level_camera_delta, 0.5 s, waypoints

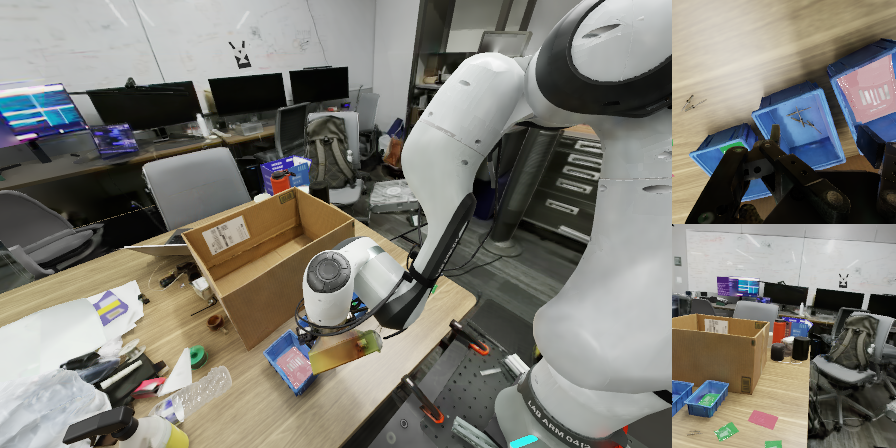R -58 615 345, -9 97 22, -95 -2 -32, 70. Camera 738, -3 59 81, 100 5 0

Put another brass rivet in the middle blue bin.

R562512534469576467501
